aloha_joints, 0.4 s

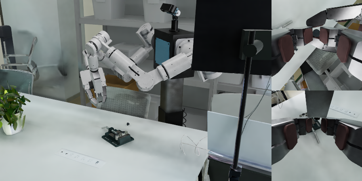R joints 143 -96 71 78 65 -92 144, 527 39 167, 1 85 -53, 98 -10 -14, 34. L joints -153 -98 122 -68 -63 108 -54, 530 35 196, -18 -50 -85, -1 -86 51, 21. Camera 903 1738 885, -32 -88 -34, -94 34 0
[-2.675, -1.706, 2.136, -1.186, -1.100, 1.886, -0.941, 0.21, 2.492, -1.676, 1.235, 1.354, 1.128, -1.609, 2.506, 0.33]

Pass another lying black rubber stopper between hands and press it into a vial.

[-2.675, -1.706, 2.136, -1.186, -1.100, 1.886, -0.941, 0.20, 2.489, -1.663, 1.243, 1.364, 1.137, -1.619, 2.504, 0.37]
